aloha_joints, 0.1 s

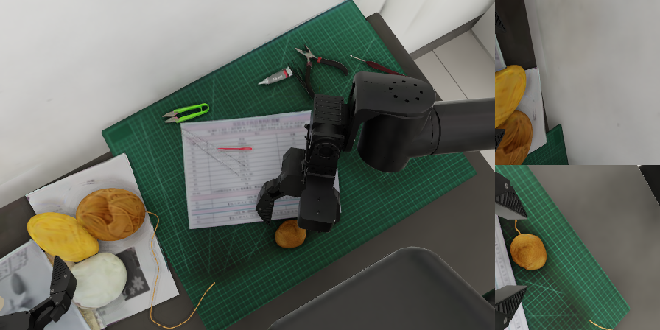R joints -29 -53 55 -132 13 16 91, 217 -77 53, -33 26 -91, 61 79 0, 84. L joints 29 17 37 -149 15 64 -37, 373 343 122, 78 -22 -59, -26 -97 2, 108. Camera 166 48 909, 21 -12 -97, -49 -87 0
[0.511, 0.292, 0.653, -2.597, 0.265, 1.109, -0.640, 1.00, -0.511, -0.927, 0.967, -2.303, 0.221, 0.280, 1.581, 0.78]

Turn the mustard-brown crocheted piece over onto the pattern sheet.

[0.511, 0.292, 0.653, -2.597, 0.265, 1.109, -0.640, 1.00, -0.535, -0.925, 1.063, -2.280, 0.235, 0.280, 1.516, 0.78]
